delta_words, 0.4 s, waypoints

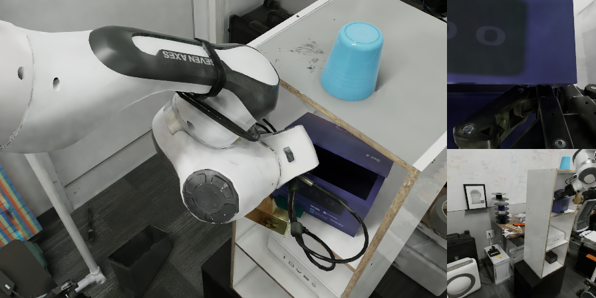R 125 644 528, 41 58 71, -86 -1 51, 6. Camera 745, 0 78 62, 100 0 0

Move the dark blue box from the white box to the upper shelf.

R right 9 down 4 away 7 tipaway 1 tipright 1 close 6
